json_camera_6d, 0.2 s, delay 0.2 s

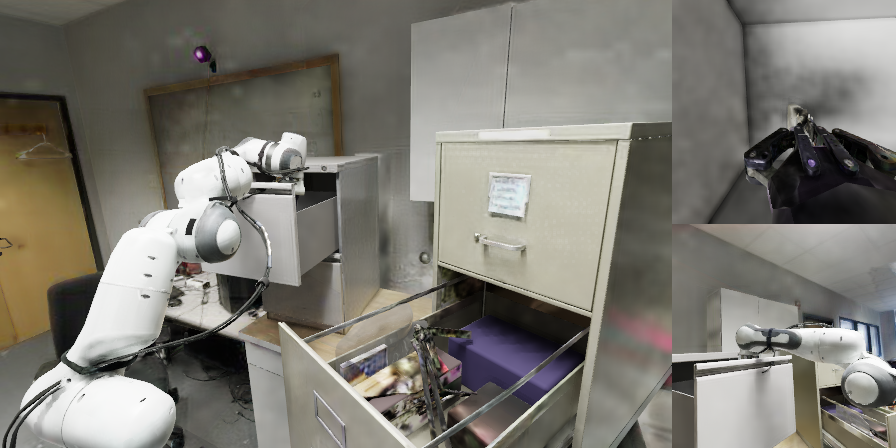R -181 48 1160, -16 95 28, 43 -19 88, 16. Camera 768, -4 -97 -25
{"arm": {"position": [-0.181, 0.048, 1.160], "rotation": [-0.892, -0.259, 0.372, 0.425, -0.195, 0.884], "gripper": 0.016}}

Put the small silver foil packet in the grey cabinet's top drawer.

{"arm": {"position": [-0.179, 0.047, 1.162], "rotation": [-0.888, -0.259, 0.380, 0.433, -0.194, 0.880], "gripper": 0.040}}
